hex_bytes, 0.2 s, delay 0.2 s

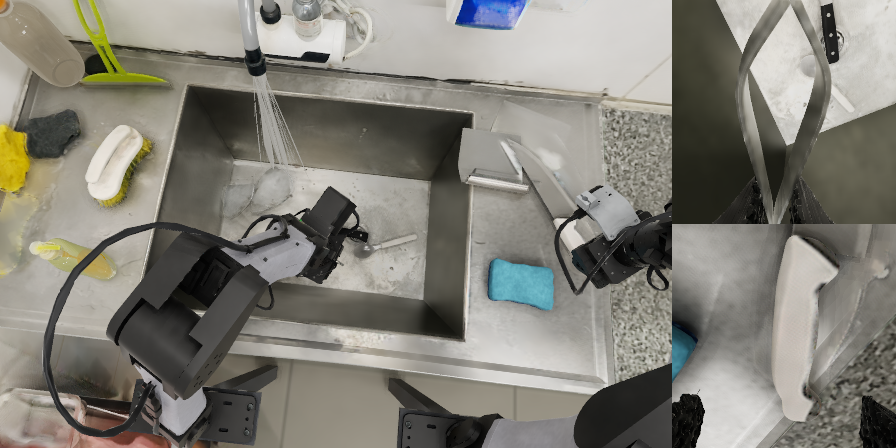R 426 688 133, 7 99 12, 86 -12 50, 76. L -18 842 157, 17 98 9, 46 -16 87, 14. Camera 1153, 0 97 25, 100 0 0

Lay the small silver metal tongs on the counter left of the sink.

7FC7F37FE8037F97F930C9BE65C5B18128786A5FFF
